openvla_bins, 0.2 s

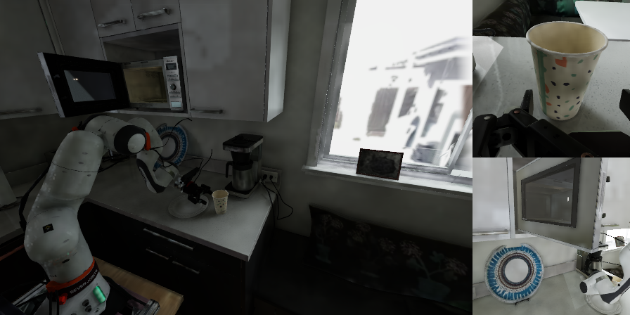R -140 230 1002, 88 40 -24, -38 32 -87, 88. Camera 644, -2 -93 -36

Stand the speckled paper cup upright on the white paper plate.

146 131 121 128 128 128 255
